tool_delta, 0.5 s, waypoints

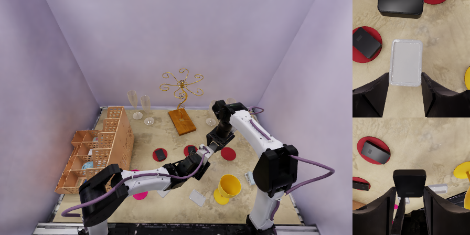R 188 666 405, -1 100 6, 66 5 -75, 43. L 114 734 333, 56 57 60, 72 3 -70, 49. Camera 814, 0 74 67, 100 0 0

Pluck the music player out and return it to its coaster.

R598538567494494476490 L424508406523507483488
